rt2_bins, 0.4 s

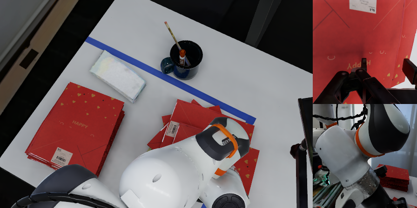R 415 -304 103, 57 2 -82, 81 -13 56, 60. Camera 50 -183 1251, 40 5 -91, 12 -99 0

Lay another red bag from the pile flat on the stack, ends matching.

0 93 139 124 134 115 139 82
